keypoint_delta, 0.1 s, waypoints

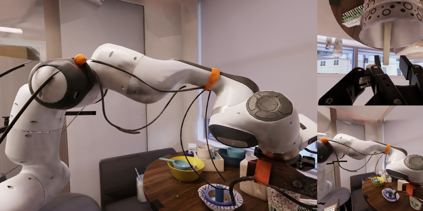R 391 225 496, 55 60 58, -72 0 69, 35. Camera 392, 0 6 100, 100 1 0

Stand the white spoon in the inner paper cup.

R487470485528500473471500528
